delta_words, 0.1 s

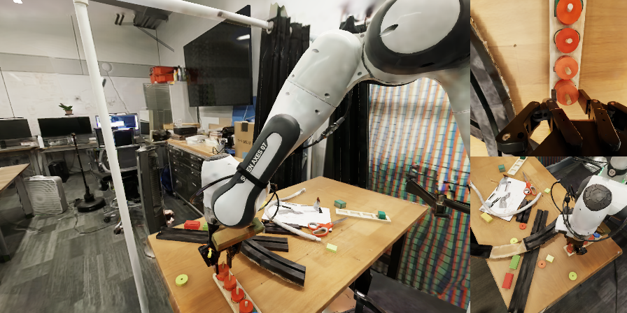R -50 471 517, 1 100 0, -85 0 -52, 36. Camera 518, -1 24 97, 100 3 0

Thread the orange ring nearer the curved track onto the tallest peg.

R right 0 open 15
